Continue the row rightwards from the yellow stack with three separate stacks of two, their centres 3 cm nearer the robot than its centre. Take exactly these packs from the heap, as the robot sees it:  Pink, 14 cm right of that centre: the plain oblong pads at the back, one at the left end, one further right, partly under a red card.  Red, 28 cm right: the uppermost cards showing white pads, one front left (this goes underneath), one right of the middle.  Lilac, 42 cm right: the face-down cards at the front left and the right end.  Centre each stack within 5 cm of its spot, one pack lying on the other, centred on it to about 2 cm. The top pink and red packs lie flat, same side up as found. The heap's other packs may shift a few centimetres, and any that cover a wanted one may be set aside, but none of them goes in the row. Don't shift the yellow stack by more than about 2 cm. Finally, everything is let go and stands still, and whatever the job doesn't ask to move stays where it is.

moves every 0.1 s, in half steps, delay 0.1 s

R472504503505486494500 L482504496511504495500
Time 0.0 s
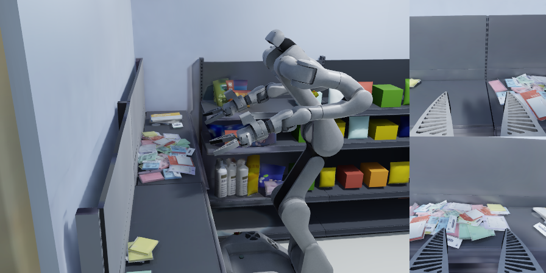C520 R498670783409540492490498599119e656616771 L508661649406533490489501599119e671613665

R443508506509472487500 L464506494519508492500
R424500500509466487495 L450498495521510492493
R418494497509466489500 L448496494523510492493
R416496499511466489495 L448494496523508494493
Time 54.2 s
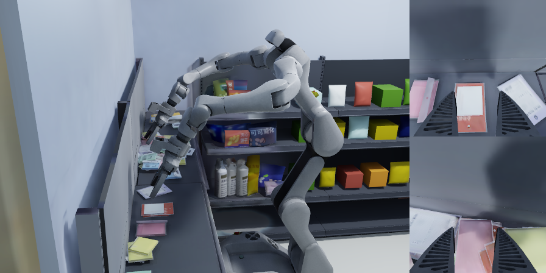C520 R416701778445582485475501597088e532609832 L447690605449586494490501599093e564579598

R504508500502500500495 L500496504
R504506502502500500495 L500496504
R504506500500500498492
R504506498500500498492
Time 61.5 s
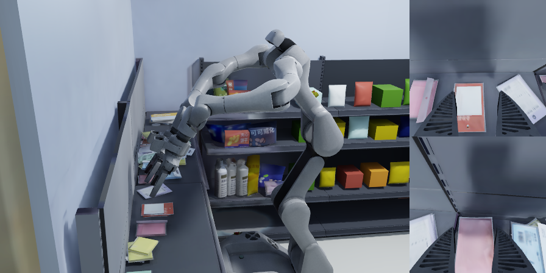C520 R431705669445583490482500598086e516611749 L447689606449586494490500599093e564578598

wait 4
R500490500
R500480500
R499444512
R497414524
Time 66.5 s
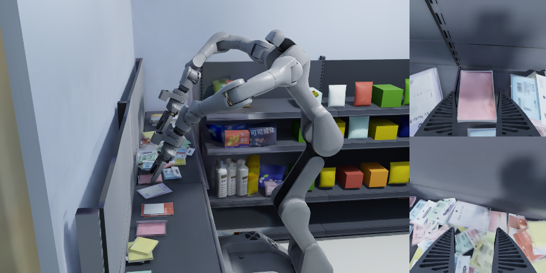C520 R438678753450585483469501595086e526580833 L438706670448585491482499598092e528584624

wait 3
L500498498498500502500
L498498498
hold
L498502500e493482511
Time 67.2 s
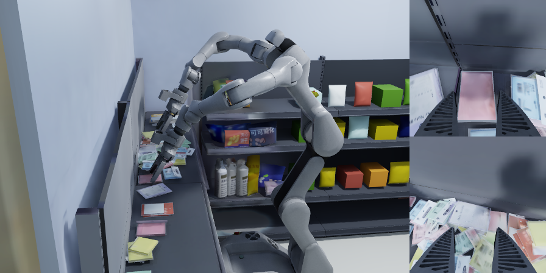C520 R438678753450585483469501595086e526580833 L438705670447585490482500598092e528584624

L498502500500502502495e493482509
L492490503500502502495
L500500500500500500500
L500500500
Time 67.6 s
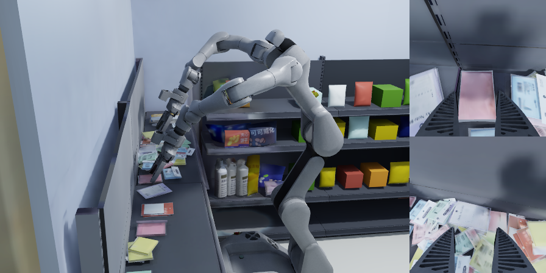C520 R438678753450585483469501595086e526580833 L438705669447584490483500598087e527583624

hold
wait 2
L502502500500500500495
L502502500500500500495
L502500500500500500492
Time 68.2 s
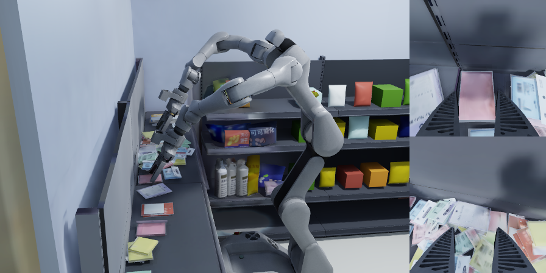C520 R438678753450585483469501595086e526580833 L438705670447585490482500598083e527583624

L500500500500500500492e493482511
L500500500500500500492e493482511
L494492501500502502492
L496496502500502502495
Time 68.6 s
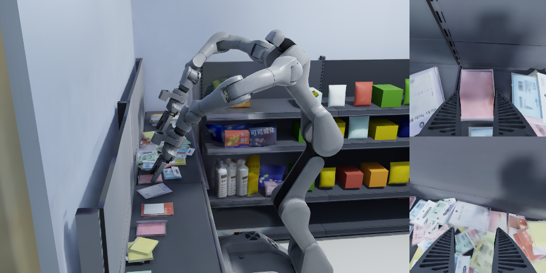C520 R438678753450585483469501595086e526580833 L438706669448585490482500598074e527581625

L502502498500500500495
L502502500500500500506
L500494500
L498486502
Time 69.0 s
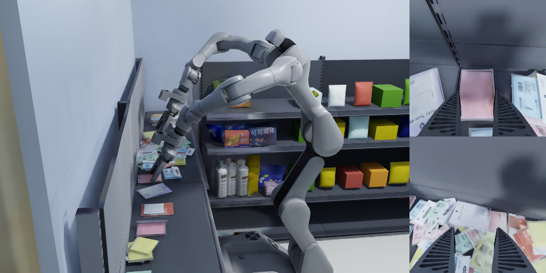C520 R438678753450585483469501595086e526580833 L438706669447584490483500598074e527581625

L498474500
L500466498e500462504
L498454498e500452504
L488436503
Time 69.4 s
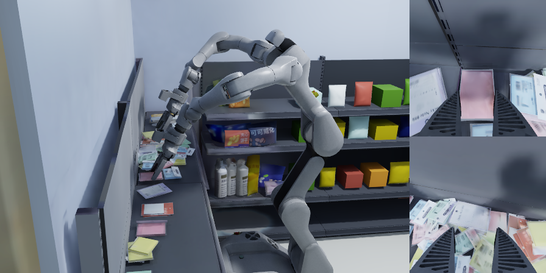C520 R438678753450585483469501595086e526580833 L439702669448585490483501598074e527577625

L490458501
L498486498
hold
hold
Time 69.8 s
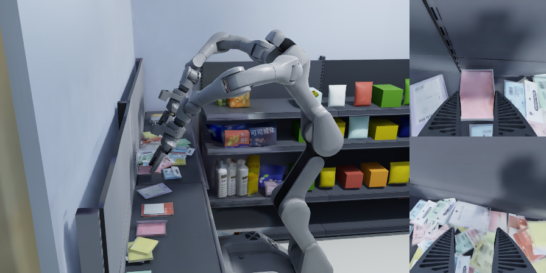C520 R438678753450585483469501595086e526580833 L438695670447584491483500599074e528572624

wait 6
L503488472
L508476445
L510478405
L511486378500504500500
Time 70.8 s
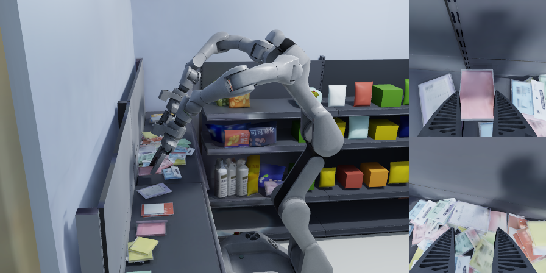C520 R438678753450585483469501595086e526580833 L440693662448585491483500598074e532570620

L515494363
L513494357
L516496355500500500500
L516496355500502500500
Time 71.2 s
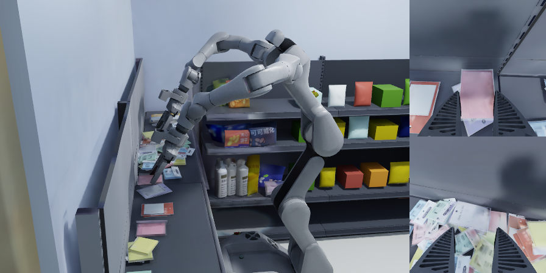C520 R438678753450585483469501595086e526580833 L443693636448585492485500599074e546568608

L516498355e569512459
L518500353500502500500e562516466
L530512352
L532512353500500496500
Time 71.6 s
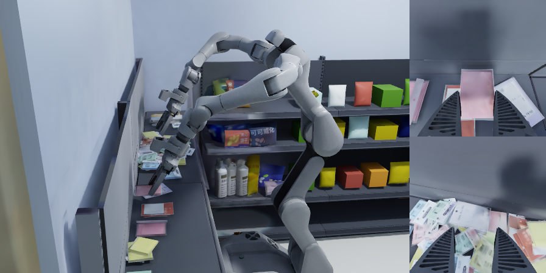C520 R438678753450585483469501595086e526580833 L446692608447585494488500599074e558569601

L524504356
L522504355498502498500
L520510369
L521516384
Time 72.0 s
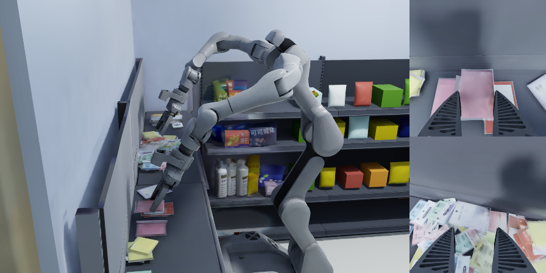C520 R438678753450585483469501595086e526580833 L451693580448586495490500599074e561571599

L515534415
L511546439
L507542469
L506530485
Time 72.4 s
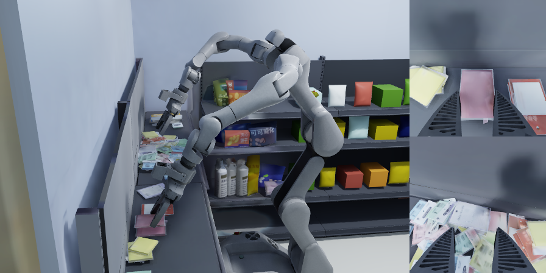C520 R438678753450585483469501595086e526580833 L453699565448586495489500599074e557573600

L502520496
L502518498
L502512500500502500515
L502506500502502500515
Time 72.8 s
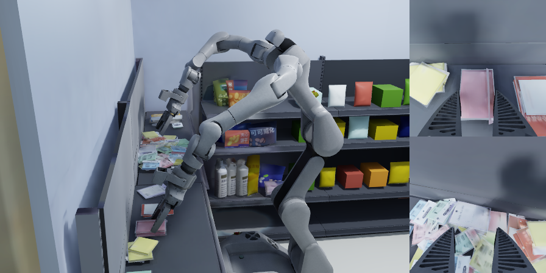C520 R438678753450585483469501595086e526580833 L453702564449586494490500599076e555576601

L500504498500500500510
L500504498
L500502502
hold
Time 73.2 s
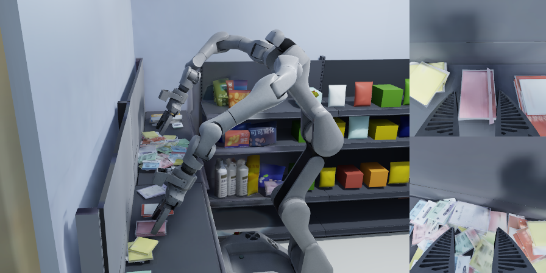C520 R438678753450585483469501595086e526580833 L453703563449586495490500599088e555576601

hold
hold
L500490500
L500480500
L508444515
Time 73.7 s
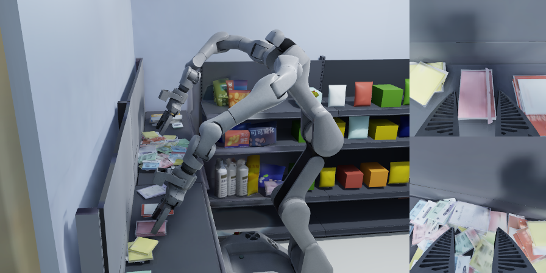C520 R438678753450585483469501595086e526580833 L453702564449586495490500599088e556575601

L516414534
L519394548501500490500
L523390551502500480500
L509428531502500486500
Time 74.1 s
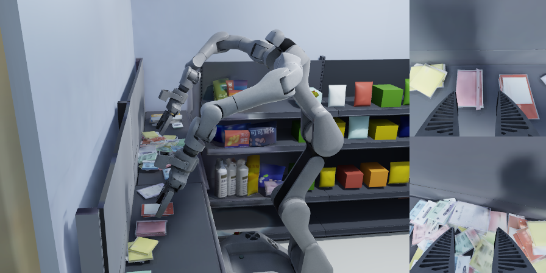C520 R438678753450585483469501595086e526580833 L458687571454589495490500599088e564568598

L497470510
L500494498
hold
hold
